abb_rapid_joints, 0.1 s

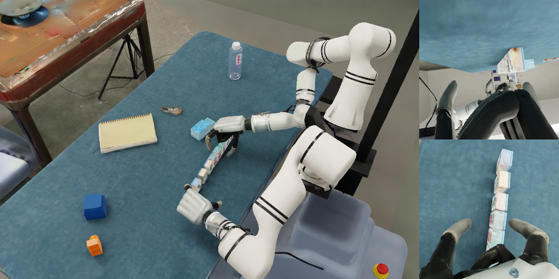R joints 55 -114 6 -97 -39 83 -36, 344 12 72, 3 51 -86, 97 18 14, 56, tips 19 92 128, 12 140 139, -7 84 84, -21 82 75, -38 86 70. L joints -14 -90 1 -87 85 70 -4, 297 194 62, 10 -91 -41, 99 5 12, 95, tips 27 69 141, 33 153 142, 37 80 84, 47 79 68, 61 80 57. Camera -64 765 1093, 34 -57 -75, -86 -50 -1
T_ROB_R: MoveAbsJ [54.7,-113.8,6.4,-96.7,-38.8,83.2,-35.6], vmax, fine, tool0;
T_ROB_R: g_MoveTo 56.0;
T_ROB_R: Set_thumb [18.7,91.7,127.9];
T_ROB_R: Set_index [12.1,140.4,138.7];
T_ROB_R: Set_middle [-6.6,84.2,84.5];
T_ROB_R: Set_ring [-21.2,82.4,74.8];
T_ROB_R: Set_little [-37.9,86.0,70.4];
T_ROB_L: MoveAbsJ [-13.7,-90.3,1.5,-87.5,85.0,69.5,-4.0], vmax, fine, tool0;
T_ROB_L: g_MoveTo 95.0;
T_ROB_L: Set_thumb [27.1,69.4,141.0];
T_ROB_L: Set_index [33.4,153.0,142.1];
T_ROB_L: Set_middle [37.2,80.3,83.5];
T_ROB_L: Set_ring [46.7,79.1,67.5];
T_ROB_L: Set_little [60.8,79.8,56.7];

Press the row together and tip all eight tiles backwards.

T_ROB_R: MoveAbsJ [45.8,-105.4,-2.4,-100.0,-47.9,83.0,-24.7], vmax, fine, tool0;
T_ROB_R: g_MoveTo 76.5;
T_ROB_R: Set_thumb [18.7,87.5,131.6];
T_ROB_R: Set_index [12.6,145.9,138.5];
T_ROB_L: g_MoveTo 100.7;
T_ROB_L: Set_thumb [27.0,70.2,140.6];
T_ROB_L: Set_index [33.7,152.3,142.2];
